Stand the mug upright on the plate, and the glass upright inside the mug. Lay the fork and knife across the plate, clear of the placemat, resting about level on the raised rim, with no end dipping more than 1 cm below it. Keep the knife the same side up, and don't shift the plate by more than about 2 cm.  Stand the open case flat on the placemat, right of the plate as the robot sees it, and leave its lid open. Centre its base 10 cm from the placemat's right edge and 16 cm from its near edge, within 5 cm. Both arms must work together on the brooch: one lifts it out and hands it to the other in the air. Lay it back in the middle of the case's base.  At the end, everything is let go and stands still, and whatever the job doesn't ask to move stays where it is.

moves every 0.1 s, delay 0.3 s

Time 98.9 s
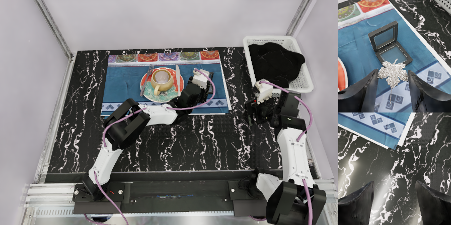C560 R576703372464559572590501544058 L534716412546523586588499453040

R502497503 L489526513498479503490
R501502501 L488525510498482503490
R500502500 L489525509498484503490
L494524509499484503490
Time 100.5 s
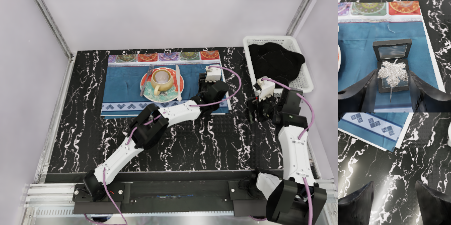C560 R577701373465559573590501543058 L542720423503522598600496498040

L492522502499494503490
L493521502499495503490
L493520501499496503490
L494514500499497503490
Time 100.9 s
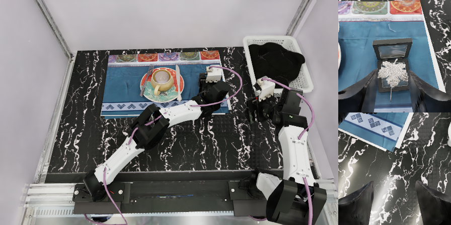C560 R577701373465559573590501543058 L541720423501522598600497499040

L496505500
hold
L500498500
hold
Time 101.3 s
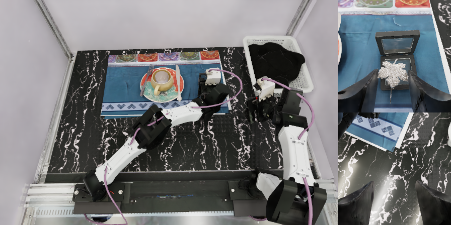C560 R577701373465559573590501543058 L540726423497523597600500503040

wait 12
L503504505500499500490
L506509510500497500490
L508515514499496500490
L504523513498496502490
